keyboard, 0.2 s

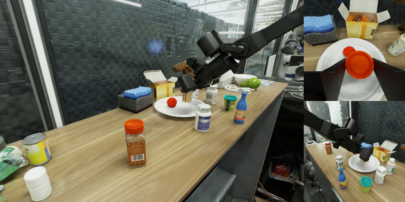R 137 187 603, -47 65 60, 78 0 62, 46. Camera 277, -1 36 93, 100 2 0

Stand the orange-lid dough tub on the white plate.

> d2 f7 w1 x6
